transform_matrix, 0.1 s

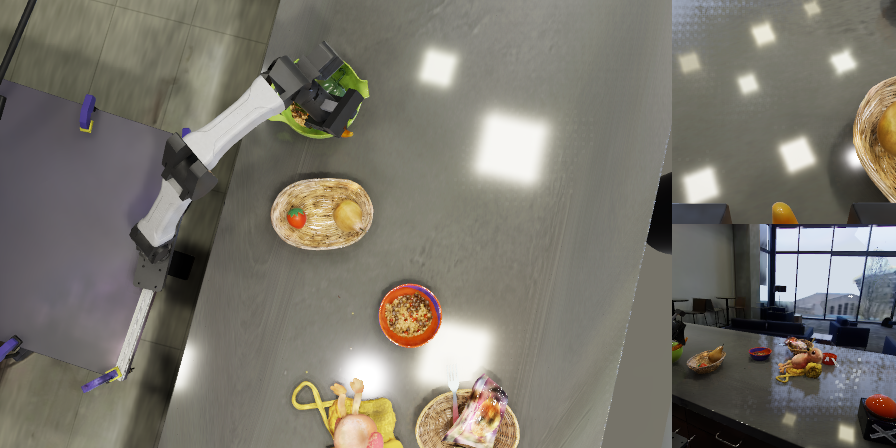R 364 331 112, 69 -27 -68, -37 -93 -1, 15. Camera 428 7 1439, -2 9 -100, 98 22 0
matrix: 0.624 -0.373 0.686 0.364 -0.262 -0.928 -0.266 0.331 0.736 -0.013 -0.677 0.112; gripper: 0.015

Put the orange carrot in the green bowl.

matrix: 0.620 -0.374 0.690 0.365 -0.266 -0.927 -0.263 0.332 0.738 -0.020 -0.674 0.113; gripper: 0.000
